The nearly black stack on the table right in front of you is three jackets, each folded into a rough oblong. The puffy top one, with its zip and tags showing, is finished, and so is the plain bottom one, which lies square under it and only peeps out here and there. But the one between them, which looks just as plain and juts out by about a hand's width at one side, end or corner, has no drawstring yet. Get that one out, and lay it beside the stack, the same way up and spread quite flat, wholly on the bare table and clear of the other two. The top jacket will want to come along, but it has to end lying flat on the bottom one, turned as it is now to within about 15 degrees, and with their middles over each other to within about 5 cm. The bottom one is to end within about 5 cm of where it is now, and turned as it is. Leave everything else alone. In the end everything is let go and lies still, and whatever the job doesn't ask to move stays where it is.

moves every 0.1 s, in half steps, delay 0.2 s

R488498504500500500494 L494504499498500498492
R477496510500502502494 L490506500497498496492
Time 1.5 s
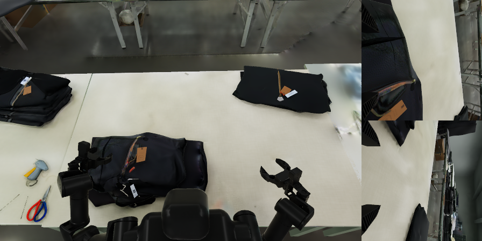C555 R605767376459527587591503542094e582792270 L390770396532559574593497462094e385771286

R450494518501504504488 L478512499495496495486
R431490523499506506490 L469516497493496491489
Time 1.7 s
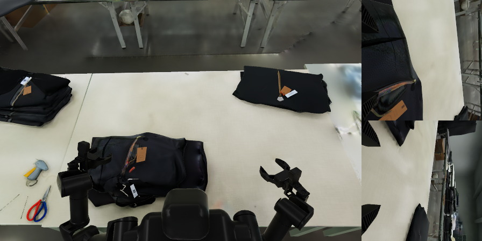C555 R603767377460527588591504540090e580793271 L388771396533560573593495463088e385770286

R405488527497506509487e473510506 L455516495492494487485
R391486527498508510491e465510509 L446518494490492485489
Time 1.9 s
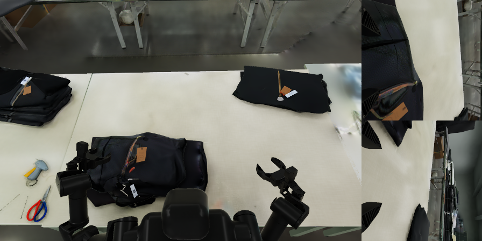C555 R597767379461527588592506538084e578794272 L386773395533561572593491464082e384770286

R379492519494508515488 L434518494489490483489
R377494513493508517491 L426516493487488482493
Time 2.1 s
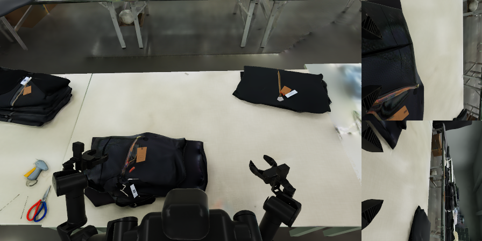C555 R587766382464527590593510534078e574795273 L381775395535562571593485467074e383768286

R378500507491510518491 L422514492487486480500
R379508501491506518494 L422510492489486479500
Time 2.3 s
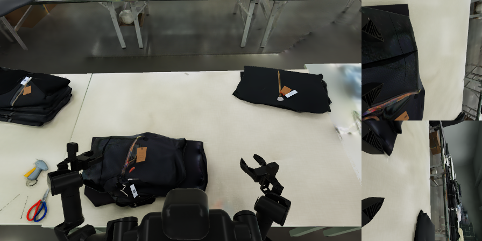C555 R576767383466528590594518529071e569796276 L373777394536562569593478471069e381765287

R427502497492504513500 L455506495494492489500
R433522488480514515500 L455506495495490491500e484472499
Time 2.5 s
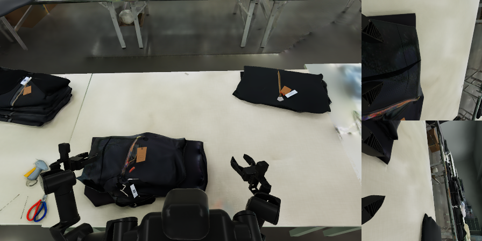C555 R563767384466528590593524528067e565797277 L366778393537563569593470477067e379763288

R410540482469518519500e499500508 L440510493492488485500e480464503
R385556465459520523500 L430516491492486485500
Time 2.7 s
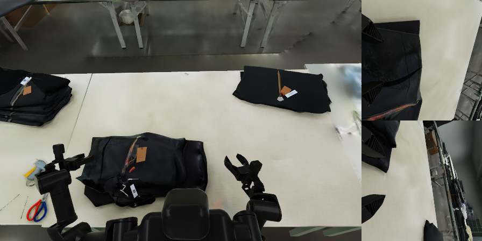C555 R558768384468530590593528523066e565797277 L360778392538562569592465481067e377758288

R367568450449522524500 L442518493494488487500
R365576438445520525500e500496464 L457518495495490491500
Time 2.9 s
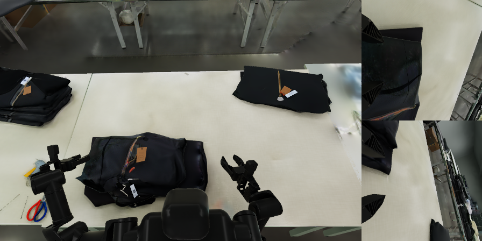C555 R554770385470533590593531519066e565797276 L355780392538562569591461486067e376756289

R367586426441518523500e503496457 L465516495497492492500
R389586426444512519500e512494462 L477512497499496494500
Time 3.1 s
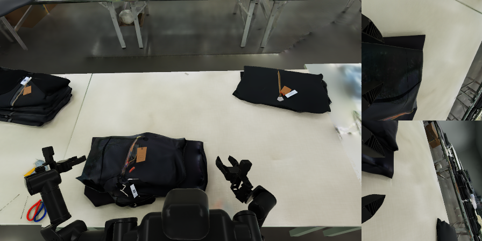C555 R547772384473537589592536513066e564797275 L350782391537562569590457490067e375755290

R413576435453506513500e517494469 L484512499
R449546461475500506500 L494506499
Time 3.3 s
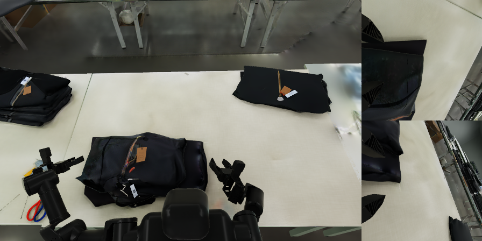C555 R538778379476549584590543501066e565796272 L347783391537562569589455492067e375754290

R482514489492498501500
Le495492497
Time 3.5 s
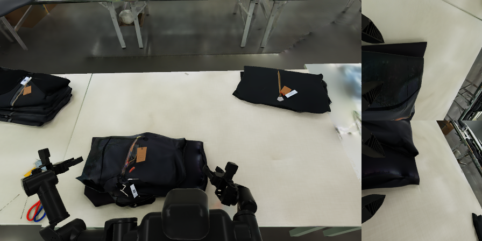C555 R532784374474557578589546496066e566796270 L346784391537561569589455492067e375754290

Le495492497
L496502499
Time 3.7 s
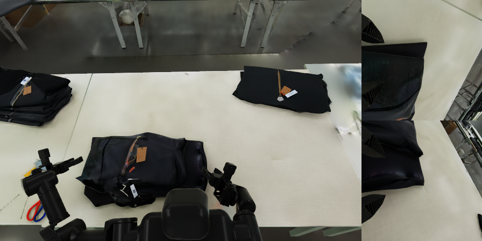C555 R532784374474557578589546496066e566796270 L347783391538561570589454492067e375753290

hold
hold
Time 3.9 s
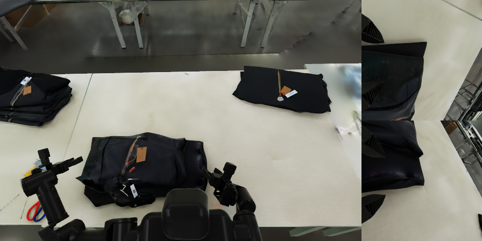C555 R531784374474557578589546496066e566796270 L346784390537562569589455492067e374753290

hold
hold
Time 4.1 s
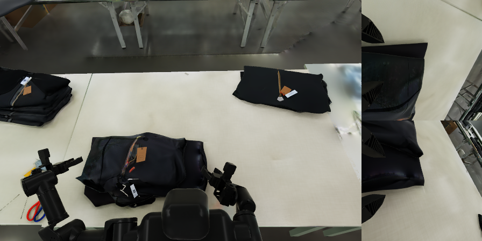C555 R531784374474557578589546496066e567796270 L346784390538562569589455492067e374753290

hold
hold
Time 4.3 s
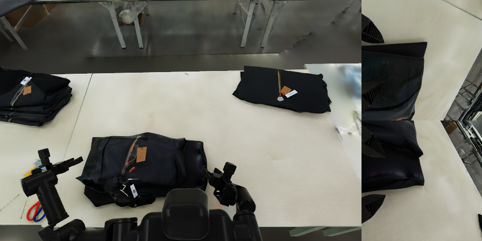C555 R531784374474557578589546496066e567796270 L346784391538561569589455492067e374753290

hold
R499514508 L505512507
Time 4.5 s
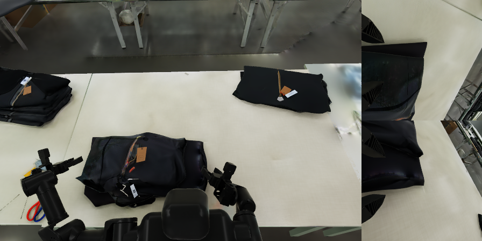C555 R532784374474557578589545496066e566796270 L346784391537562569589455492067e374753290

R499528516 L508524513
R496550527e522494482 L516544524
R495564535e538492482 L519558533
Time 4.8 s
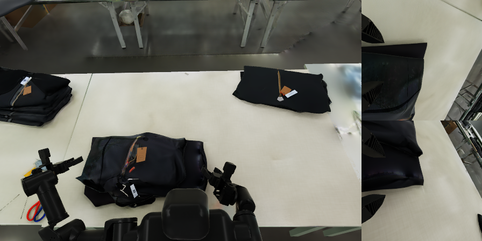C555 R532786376474557578589545496066e567796269 L347786392537562569589455492067e375754291

R492564528 L521554531
R489552522 L516542524
